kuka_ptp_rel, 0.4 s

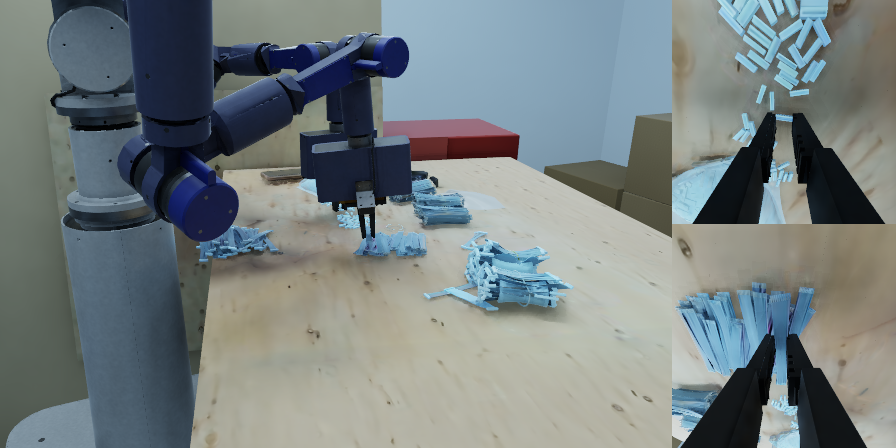R joints -91 103 69 -104 -13 100 129, 381 -108 40, 13 6 -99, -92 38 -10, 8. L joints 47 92 -20 -74 -39 93 20, 417 101 19, 1 0 -100, -100 -6 -1, 12. Camera -4 -915 365, 36 87 -33, 93 -38 0

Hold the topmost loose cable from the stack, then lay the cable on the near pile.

R: PTP_REL {A1 -4.27, A2 -2.01, A3 6.85, A4 -9.27, A5 15.97, A6 -2.10, A7 -6.58}
R: GRIP(3.1)
L: PTP_REL {A1 1.73, A2 -3.70, A3 -5.16, A4 -7.10, A5 -3.54, A6 -3.87, A7 3.70}
L: GRIP(7.7)
